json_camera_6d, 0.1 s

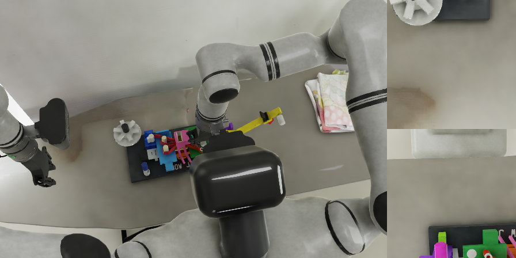R 27 31 829, -4 35 94, -98 19 -11, 24. L -340 107 781, 0 48 88, 22 86 -47, 32. Camera 870, 0 -48 -88
{"right": {"position": [0.027, 0.031, 0.829], "rotation": [0.218, 0.916, -0.335, -0.975, 0.192, -0.109], "gripper": 0.024}, "left": {"position": [-0.340, 0.107, 0.781], "rotation": [0.976, -0.191, 0.105, 0.218, 0.857, -0.467], "gripper": 0.032}}

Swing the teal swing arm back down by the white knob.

{"right": {"position": [0.027, 0.034, 0.834], "rotation": [0.216, 0.916, -0.339, -0.976, 0.189, -0.109], "gripper": 0.024}, "left": {"position": [-0.340, 0.107, 0.781], "rotation": [0.976, -0.192, 0.104, 0.218, 0.857, -0.467], "gripper": 0.032}}
